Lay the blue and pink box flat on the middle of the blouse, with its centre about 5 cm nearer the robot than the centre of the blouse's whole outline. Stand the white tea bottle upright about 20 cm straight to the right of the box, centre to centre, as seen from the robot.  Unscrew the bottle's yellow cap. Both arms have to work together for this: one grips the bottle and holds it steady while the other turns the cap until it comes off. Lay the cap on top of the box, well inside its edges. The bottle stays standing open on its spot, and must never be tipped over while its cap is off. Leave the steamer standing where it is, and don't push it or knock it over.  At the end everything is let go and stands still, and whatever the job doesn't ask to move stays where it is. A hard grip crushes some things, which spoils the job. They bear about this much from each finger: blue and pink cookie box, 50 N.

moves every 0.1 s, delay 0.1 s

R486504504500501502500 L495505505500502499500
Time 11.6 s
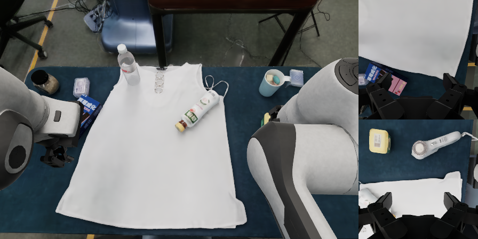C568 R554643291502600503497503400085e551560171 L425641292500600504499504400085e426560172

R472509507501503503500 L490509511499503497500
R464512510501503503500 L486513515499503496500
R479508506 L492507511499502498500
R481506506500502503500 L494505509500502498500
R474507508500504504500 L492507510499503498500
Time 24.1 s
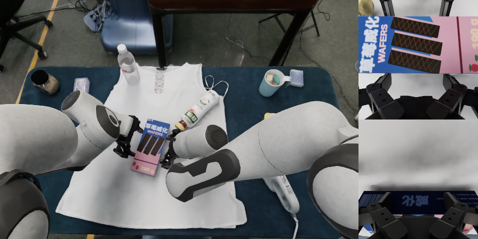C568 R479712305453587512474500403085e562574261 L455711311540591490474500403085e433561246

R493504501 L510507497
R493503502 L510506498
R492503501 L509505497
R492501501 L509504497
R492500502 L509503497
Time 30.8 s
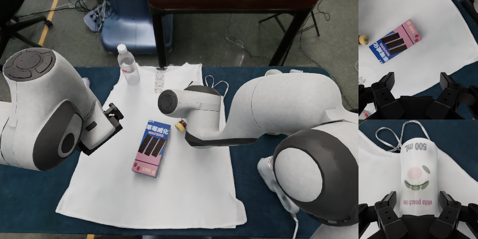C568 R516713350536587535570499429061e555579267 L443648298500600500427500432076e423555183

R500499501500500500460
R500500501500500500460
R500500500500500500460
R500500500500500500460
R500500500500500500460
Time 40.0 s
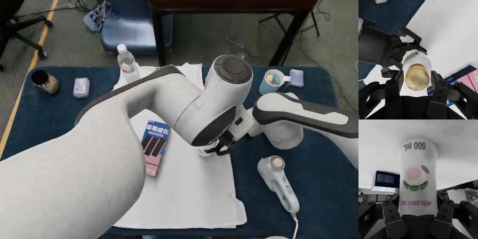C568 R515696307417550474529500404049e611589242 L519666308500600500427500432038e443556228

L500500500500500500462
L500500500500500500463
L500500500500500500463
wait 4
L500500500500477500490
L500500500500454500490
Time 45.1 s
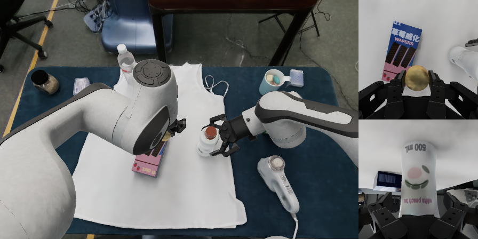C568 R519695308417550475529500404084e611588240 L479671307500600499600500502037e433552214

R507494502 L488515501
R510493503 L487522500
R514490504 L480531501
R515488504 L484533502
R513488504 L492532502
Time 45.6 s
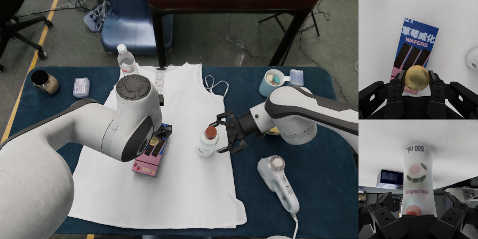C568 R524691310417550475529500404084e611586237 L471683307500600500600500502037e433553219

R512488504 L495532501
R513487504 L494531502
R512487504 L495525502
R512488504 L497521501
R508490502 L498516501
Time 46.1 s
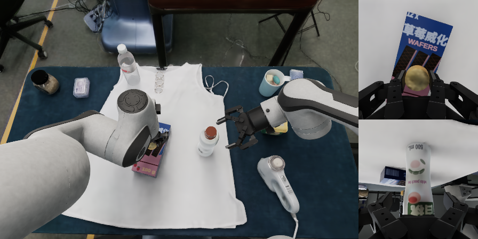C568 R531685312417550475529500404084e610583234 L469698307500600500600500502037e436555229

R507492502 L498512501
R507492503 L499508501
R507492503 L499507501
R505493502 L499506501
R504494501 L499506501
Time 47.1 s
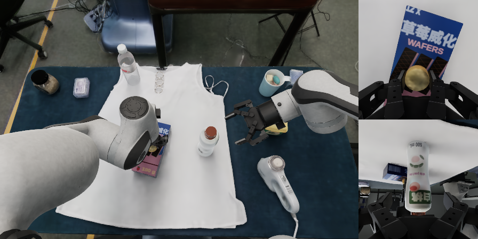C568 R536679313417550475529500404084e610581231 L468704307500600500600500502037e437557235

hold
hold
L500501501500500500529
L500501500500500500529
L500500500500500500529
L500500500500501500522
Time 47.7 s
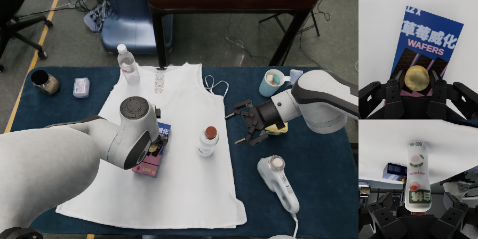C568 R536679313417550475529500404084e609581231 L468704307500600500600500502052e437557236

L500500500500501500514
L500500500500500500505
hold
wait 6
L500490500
L500480500
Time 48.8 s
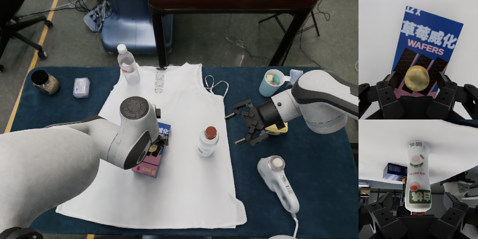C568 R536679313417550475529500404084e610581231 L468704308500600500600500501066e436556232

L500460499
L500449498
L500444498
L500446498
L501471498
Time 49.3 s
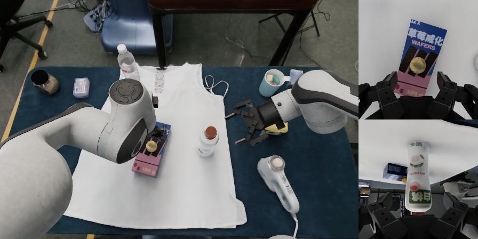C568 R536679313417550475529500404084e609581231 L468678308500600501600500501066e432552218

L501493498
L501507498
L501503500
L500497499
L500498498
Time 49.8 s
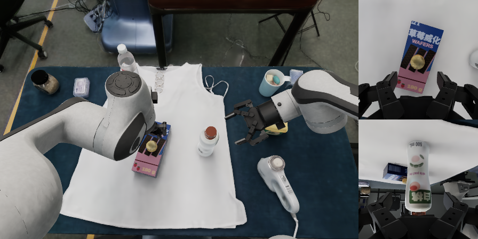C568 R536679313417550475529500404084e609581231 L468676308500600500600500501066e431552214

hold
hold
hold
hold
hold
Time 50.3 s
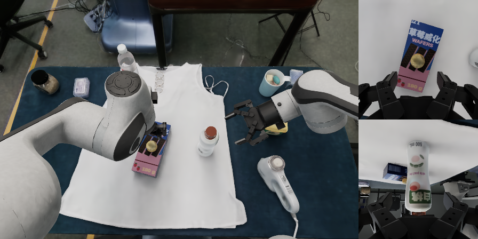C568 R536679313417550475529500404084e609581231 L468677307500600500600500501066e431552213

hold
hold
hold
hold
hold
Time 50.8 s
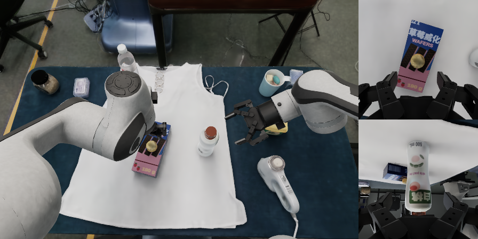C568 R536679313417550475529500404084e609581231 L468677307500600500600500501066e431552213

hold
hold
hold
hold
hold
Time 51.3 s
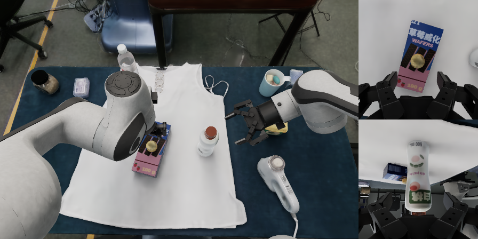C568 R536679313417550475529500404084e609581231 L468677307500600500600500501066e431552213

done
